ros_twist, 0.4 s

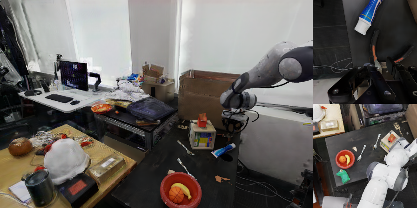R 595 -387 85, 1 -1 -100, 97 25 1, 30. Camera 249 563 653, 70 -60 -38, -65 -76 0

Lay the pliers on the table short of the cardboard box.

twist: {linear: {x: -0.102, y: 0.068, z: 0.119}, angular: {x: 0.00, y: -0.01, z: -0.01}}
gripper: {position: 0.031}
